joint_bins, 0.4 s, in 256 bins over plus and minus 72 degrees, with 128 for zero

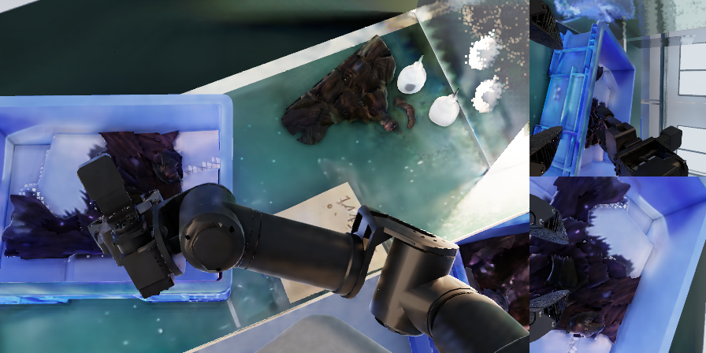R joints -39 -3 54 -89 -87 42 -78, 486 98 97, 56 8 -82, 14 -99 -1, 60. L joints 74 6 7 -148 9 -4 -5, 259 232 190, 95 -12 -29, -12 -99 3, 92. Camera 134 2 1101, 30 -12 -95, -38 -93 0

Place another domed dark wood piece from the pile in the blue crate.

121 118 129 106 116 124 114 168 128 128 128 128 128 128 128 255
